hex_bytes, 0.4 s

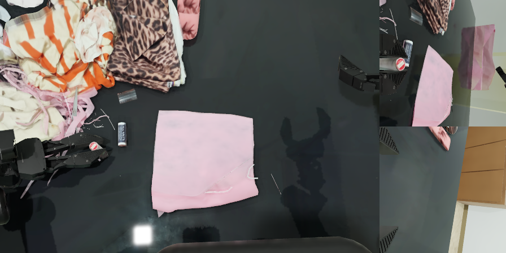R 360 628 357, -25 56 79, 95 -2 31, 108. L -217 771 178, 89 37 28, 30 0 -95, 20. Camera 815, 0 96 28, 100 0 0

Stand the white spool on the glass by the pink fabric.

8008008008008008000009C68E87757A17FE817EF8
